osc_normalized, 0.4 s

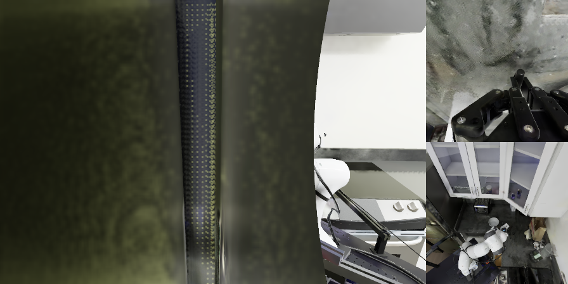R 622 91 34, 40 39 -83, -69 73 1, 13. Camera -346 808 785, 69 -64 -34, -68 -74 0

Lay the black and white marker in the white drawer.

[-0.037, -0.092, 0.231, -0.004, -0.007, -0.003, 1.00]
